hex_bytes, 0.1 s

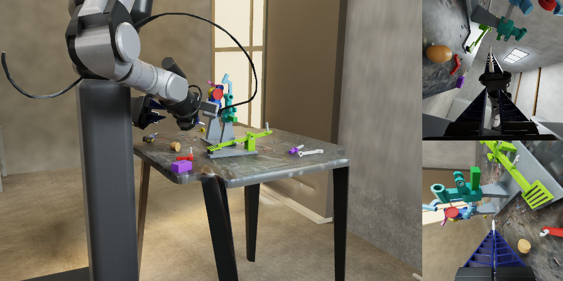R -45 216 1259, 34 47 81, -21 88 -43, 4. L -156 189 1267, 87 4 -49, 21 -92 32, 25. Camera 325, 0 22 98, 100 0 0

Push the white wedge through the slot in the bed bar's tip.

800800800800800800FFF8137F782C7E782A7B8C51
